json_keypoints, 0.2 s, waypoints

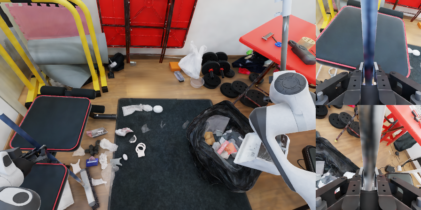R 463 -467 727, 25 -72 -65, -47 -68 57, 18. L 433 580 547, 76 -7 -64, 4 -99 16, 17. Camera 153 220 1197, 57 -20 -80, -17 -98 12
{"right": {"points": [433.0, -380.6, 804.2, 472.0, -454.3, 715.8, 454.4, -479.7, 737.2]}, "left": {"points": [341.9, 588.6, 624.8, 434.1, 562.2, 550.3, 432.5, 598.3, 544.5]}}

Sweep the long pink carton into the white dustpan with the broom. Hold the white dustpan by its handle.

{"right": {"points": [424.7, -387.3, 815.9, 462.3, -466.8, 733.6, 452.8, -480.7, 745.2]}, "left": {"points": [341.9, 588.6, 624.7, 433.7, 570.5, 549.0, 432.8, 590.2, 545.8]}}
